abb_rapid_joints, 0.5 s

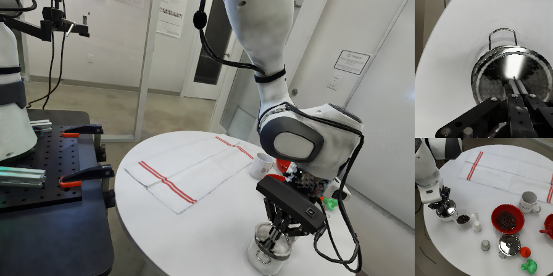R joints -20 53 -12 -96 17 148 -53, 568 -338 94, 1 0 -100, -20 98 0, 2. Camera 132 -523 490, 55 72 -42, 84 -48 26
MoveAbsJ [-20.0,53.2,-11.7,-95.7,17.5,148.2,-53.0], vmax, fine, tool0;
g_MoveTo 1.9;

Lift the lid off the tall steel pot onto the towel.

MoveAbsJ [-19.3,48.8,-12.3,-100.2,16.8,148.0,-53.3], vmax, fine, tool0;
g_MoveTo 0.3;
